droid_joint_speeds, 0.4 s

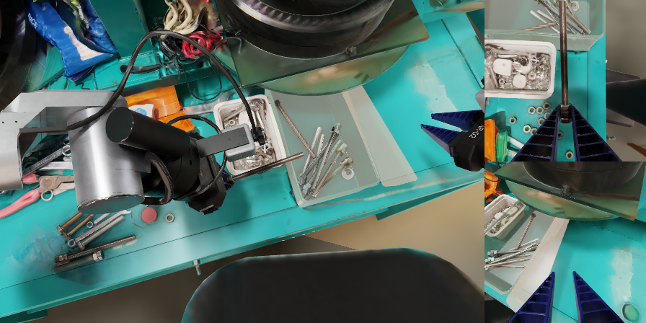R joints 2 -49 -35 -123 -85 83 -117, 365 -322 159, 60 48 -64, 63 -78 0, 26. L joints 71 150 80 -128 97 38 85, 299 30 120, 7 -48 -87, -97 -24 5, 19. Camera 143 15 752, 28 -2 -96, -8 -100 0

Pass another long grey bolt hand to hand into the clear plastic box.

[-0.35, -0.04, 0.58, -0.22, -0.16, 0.11, -0.16, 0.74, 0.14, -0.13, 0.11, 0.13, 0.37, 0.16, 1.00, 1.00]
